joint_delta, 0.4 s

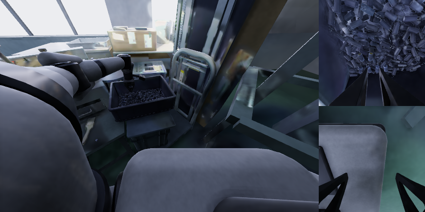R joints 56 20 3 -134 2 75 -1, 153 -199 -261, 0 1 -100, 0 -100 -1, 89. L joints -68 32 -59 -64 -12 34 -83, 605 266 118, -4 6 -100, -97 -25 2, 21. Torso joints 280. Base. Camera 63 60 505, 70 -1 -72, 0 -100 1

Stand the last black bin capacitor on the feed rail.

L505490460509482464525501 B500500500
